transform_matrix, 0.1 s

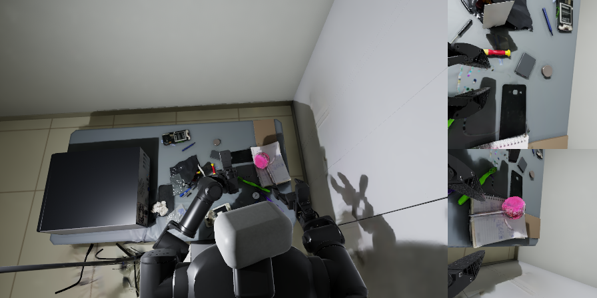R 374 -229 112, 80 13 -59, 16 -99 0, 92. L 460 42 44, 50 6 -86, 13 -99 1, 37. Camera 66 47 1274, 38 0 -92, -5 -100 -2
right matrix: 0.579 0.161 0.799 0.374 0.092 -0.987 0.132 -0.229 0.810 -0.003 -0.586 0.112; gripper: 0.092
left matrix: 0.853 0.134 0.504 0.460 0.118 -0.991 0.063 0.042 0.508 0.006 -0.862 0.044; gripper: 0.037

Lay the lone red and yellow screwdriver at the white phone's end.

left matrix: 0.837 0.157 0.524 0.452 0.135 -0.988 0.081 0.062 0.531 0.003 -0.848 0.041; gripper: 0.030
